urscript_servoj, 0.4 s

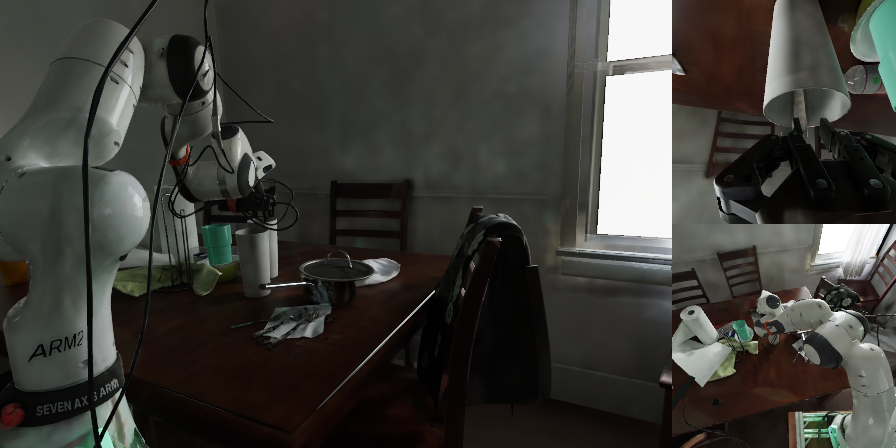R joints 34 39 3 -95 -5 179 6, 674 506 194, 54 41 -73, -60 80 1, 28. Camera -128 -609 430, 70 69 -20, 70 -72 -5
servoj([0.5917, 0.6840, 0.0483, -1.6653, -0.0935, 3.1185, 0.1055])
rq_move(175)

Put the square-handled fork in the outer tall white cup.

servoj([0.5802, 0.5874, 0.0605, -1.7307, -0.0963, 3.0757, 0.0950])
rq_move(176)
